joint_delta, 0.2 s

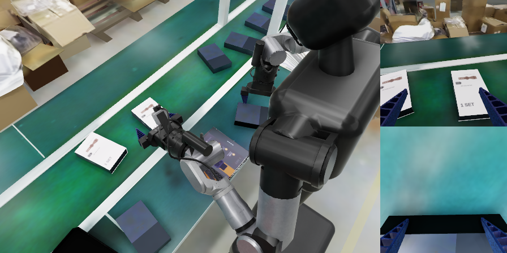R joints -22 -61 36 -119 -63 81 22, 231 -224 21, -6 10 -99, -90 -44 0, 103. L joints 11 20 -4 -132 9 37 80, 443 220 195, 95 -15 -26, -15 -99 0, 103. Camera -26 560 977, 36 -44 -82, -77 -64 0

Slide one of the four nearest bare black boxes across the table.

R535506495453533496596500 L500501499500499500498500
